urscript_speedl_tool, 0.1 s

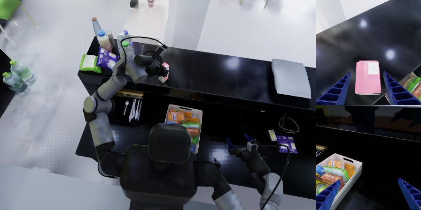R 466 1037 334, -26 27 93, 96 -2 27, 103. L 49 837 663, 52 64 56, 73 0 -68, 60. Camera 1352, 2 89 46, 100 -2 0

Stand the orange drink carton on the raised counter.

speedl(in_tool([0.000, 0.000, 0.000, 0.00, 0.00, 0.00]), a=5) # right
rq_move(0) # right
speedl(in_tool([-0.001, -0.007, -0.061, 0.00, 0.00, 0.00]), a=5) # left
rq_move(106) # left
